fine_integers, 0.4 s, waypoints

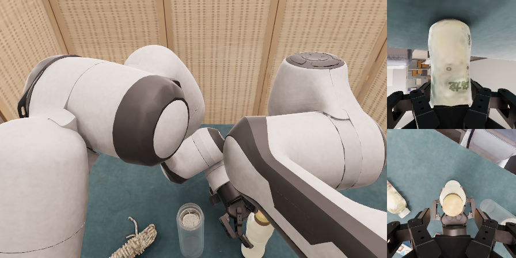R 267 -120 264, 0 0 -100, -43 90 0, 68. L 262 -121 91, -82 -46 -33, 49 -87 0, 49. Camera -37 23 750, 73 4 -68, 3 -100 -2
26666,-11954,26376,-7006,30620,-73,6783,26235,-12097,9092,22713,5988,-16123,4887

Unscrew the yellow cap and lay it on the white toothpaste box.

26663,-11986,22225,-6970,30573,-51,6773,26196,-12160,8376,22809,6066,-16042,868
